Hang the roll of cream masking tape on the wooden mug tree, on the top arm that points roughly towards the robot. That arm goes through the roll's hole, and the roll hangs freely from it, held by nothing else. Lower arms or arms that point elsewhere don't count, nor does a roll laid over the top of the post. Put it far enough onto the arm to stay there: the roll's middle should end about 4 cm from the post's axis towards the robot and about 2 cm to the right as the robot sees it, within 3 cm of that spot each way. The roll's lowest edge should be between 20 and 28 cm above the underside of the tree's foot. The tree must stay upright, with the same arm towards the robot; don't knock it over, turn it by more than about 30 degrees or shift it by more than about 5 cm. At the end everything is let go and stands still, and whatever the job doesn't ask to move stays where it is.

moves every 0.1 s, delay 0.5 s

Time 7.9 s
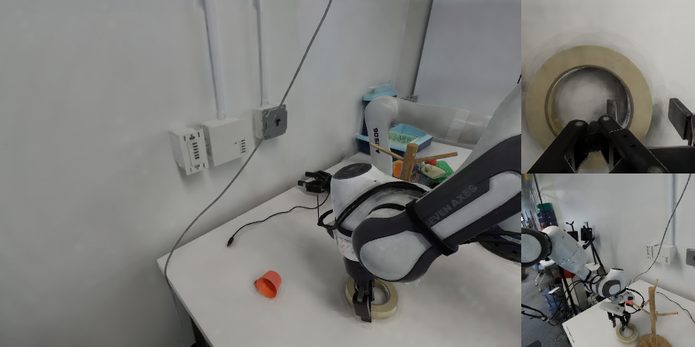C527 R556641344519598490456500410054e608497289

R501499500500500500460
R501499500500500500467
R501499500500500500476
R501499499500500500479
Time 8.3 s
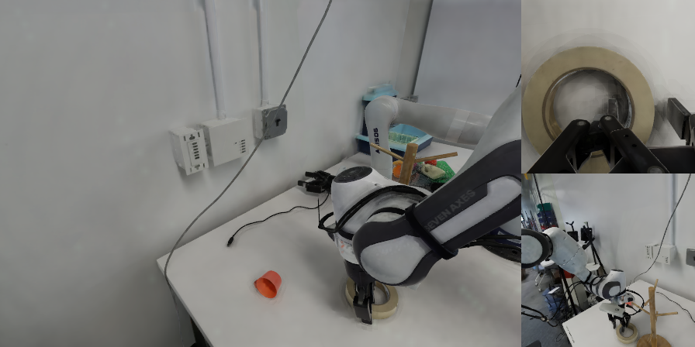C527 R557642344519598490456500410047e608498289

R501499499500500500479
R501499499500500500479
hold
hold
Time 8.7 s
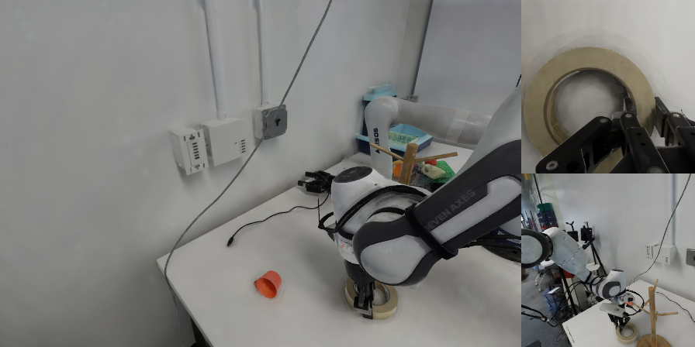C527 R557642344519598490456500410021e608497289

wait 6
R502486498
R504472497
R511451493
R519434489
R532425484
R543422479
R537443482
R538451483503501504490
R538457485507502511490
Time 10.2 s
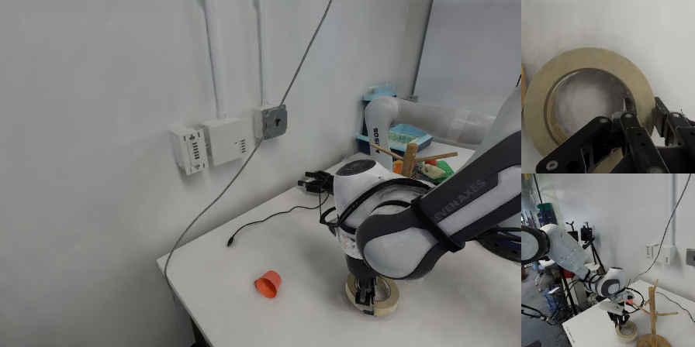C527 R557637344518598491456500410021e610493288

R540456487510502517490
R544452488512502520490
R545449488512503522490
R544448489512503523490
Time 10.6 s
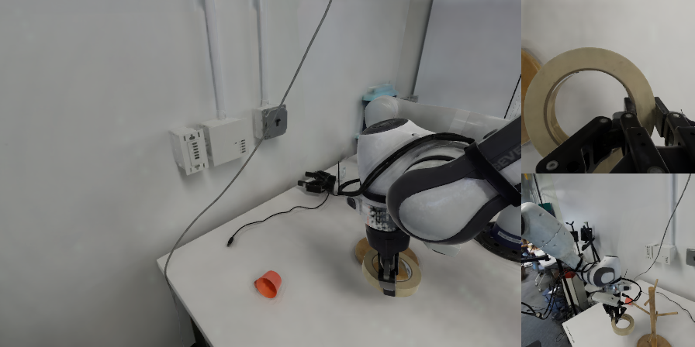C527 R565618341516598492456500410021e620478281

R543448491513503524490
R541449494513503524490
R540449499514503524490
R538449503514503523490
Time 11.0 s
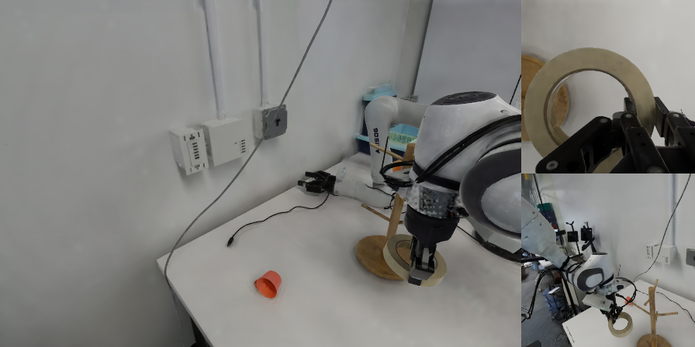C527 R575608340501600502455502411021e632466273

R535449509514502524490
R532448514515502525490
R526446520515502526490
R522444526516501527490e549498475
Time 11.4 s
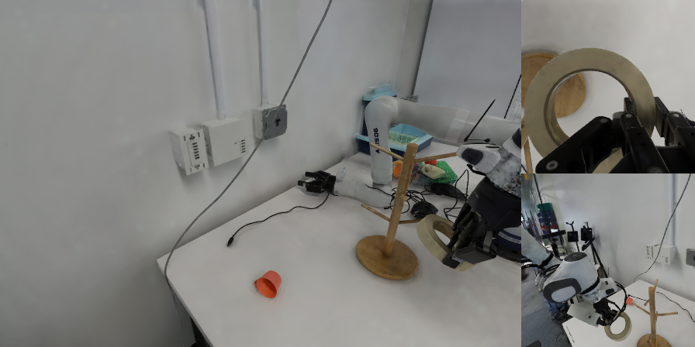C527 R587595339478596515452502412021e648456260

R513443532516501529490
R505443537516500530490
R494447541515500527490
R489451545514500524490
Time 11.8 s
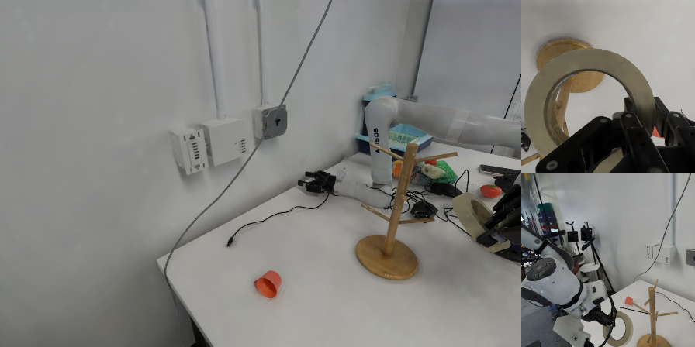C527 R600585342460588527449503414021e659453250

R486461539511500518490
R485470533508500513490
R486477529506500509490
R486480527505500507490
